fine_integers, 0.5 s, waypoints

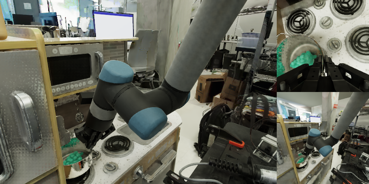R 646 145 107, 42 5 -90, -23 -96 -16, 6. Camera 225 394 466, 62 -70 -35, -74 -67 3
64584,14529,10748,-29414,3981,-6455,592

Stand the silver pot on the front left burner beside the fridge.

64329,14491,10409,-29444,4070,-6415,34
